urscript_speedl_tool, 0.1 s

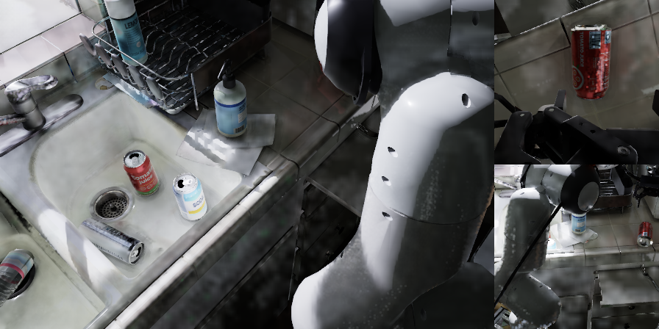R 203 545 838, 0 100 0, -89 -1 -46, 87. Camera 711, -2 78 63, 100 3 0

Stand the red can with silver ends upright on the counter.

speedl(in_tool([-0.020, -0.023, 0.010, 0.02, 0.00, -0.06]), a=5)
rq_move(0)
